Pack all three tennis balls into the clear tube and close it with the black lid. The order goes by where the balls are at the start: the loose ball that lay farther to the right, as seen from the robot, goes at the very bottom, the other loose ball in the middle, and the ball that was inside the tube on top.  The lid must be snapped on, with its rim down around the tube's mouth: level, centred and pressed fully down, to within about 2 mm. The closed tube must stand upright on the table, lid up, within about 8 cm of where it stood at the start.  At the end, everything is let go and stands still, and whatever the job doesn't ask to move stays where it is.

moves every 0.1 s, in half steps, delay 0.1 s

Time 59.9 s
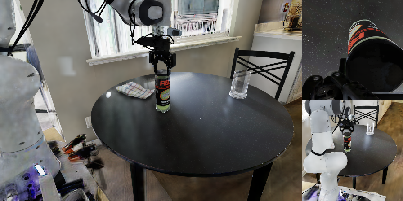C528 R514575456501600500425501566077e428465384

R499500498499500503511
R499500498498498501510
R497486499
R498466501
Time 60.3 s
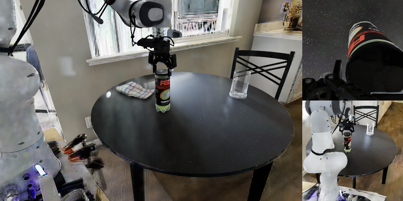C528 R514577455500600500425500566088e429465384

R497432499
R493404493
R480378479
R471362464
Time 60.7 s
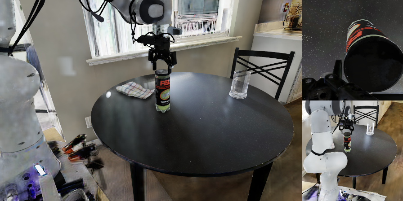C528 R514572457500600500424500566088e428464383

R467380457
R466406455
R474442465
R478470471496504498500
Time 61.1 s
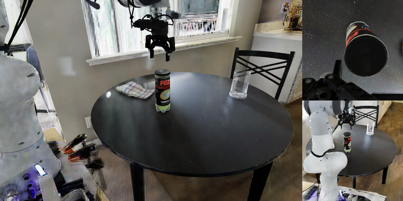C528 R511556453499600502423498564088e425460375

R482484478496504498500
R487488482496504498500
R488486484496504498500
R491484485495504496500
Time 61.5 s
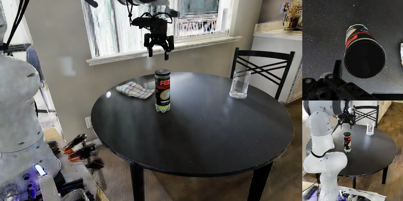C528 R510556452499600501424498564088e424459373

R489484486
R491486489
R493492493
R499496494
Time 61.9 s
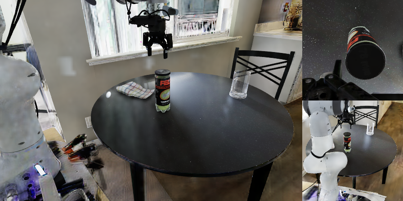C528 R508554451500600500424501565088e423459372

hold
R504504500
R504504502
R504502502
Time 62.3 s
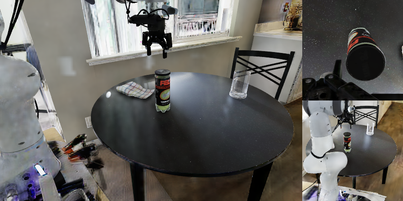C528 R508554450500600500425501566088e422458371

R505502504
R505502504
R505502504
R505502504
R505502504
R505502504
R505500504
R505498504
R505498504
R504498502
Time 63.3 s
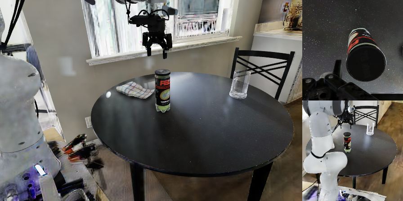C528 R508554450500600499425501566088e422459371

hold
hold
hold
hold
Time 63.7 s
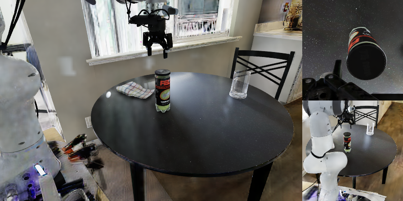C528 R509554450501600499425501566088e422459371

hold
hold
hold
hold
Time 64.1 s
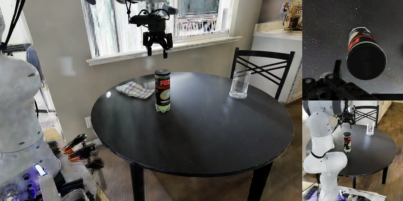C528 R509554450501600499425501566088e422459371

done
